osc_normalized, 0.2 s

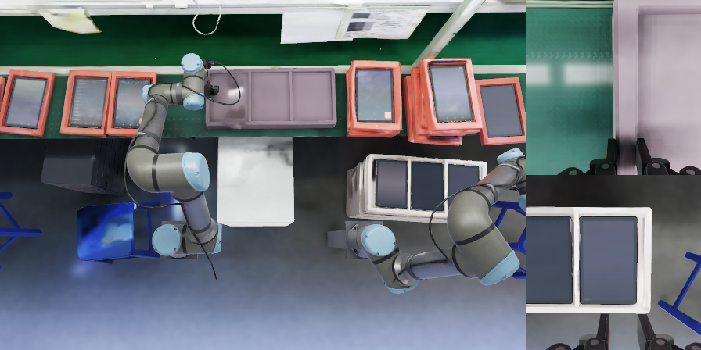R 211 -982 114, 9 0 -100, -6 -100 0, 26. L 628 285 69, -1 -4 -100, 1 -100 4, 19. Camera 10 14 1652, 16 1 -99, 0 -100 -2

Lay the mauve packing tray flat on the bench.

[0.000, 0.000, 0.000, 0.000, 0.000, 0.000, 0.39, -0.005, -0.001, -0.007, -0.001, 0.005, 0.001, 0.99]
